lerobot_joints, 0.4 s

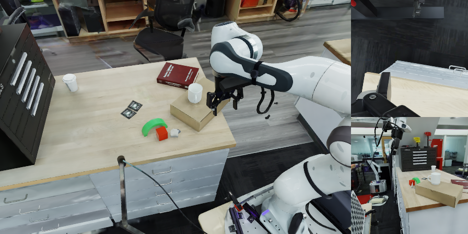R joints 7 -21 10 -119 8 82 17, 340 144 344, -31 -1 -95, 2 100 -2, 88. Camera -189 577 1057, 61 -25 -75, -38 -93 0
{"j1.pos": 6.6, "j2.pos": -20.8, "j3.pos": 10.1, "j4.pos": -118.8, "j5.pos": 8.0, "j6.pos": 81.8, "j7.pos": 17.0, "grip.pos": 100}

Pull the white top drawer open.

{"j1.pos": 9.6, "j2.pos": -21.9, "j3.pos": 14.5, "j4.pos": -125.4, "j5.pos": 5.1, "j6.pos": 91.1, "j7.pos": 15.5, "grip.pos": 50}
